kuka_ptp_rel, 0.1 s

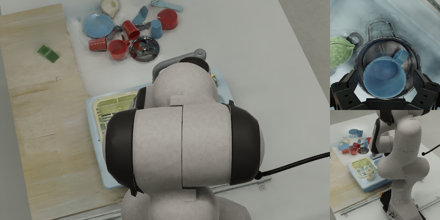R joints -29 -13 12 -173 7 160 74, 287 -102 87, 0 -1 -100, -62 79 -1, 75. Camera -243 109 1294, 45 -12 -88, -26 -96 0

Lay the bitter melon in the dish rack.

PTP_REL {A1 -0.05, A2 0.18, A3 0.01, A4 0.48, A5 -0.05, A6 -0.69, A7 0.03}
GRIP(74.7)
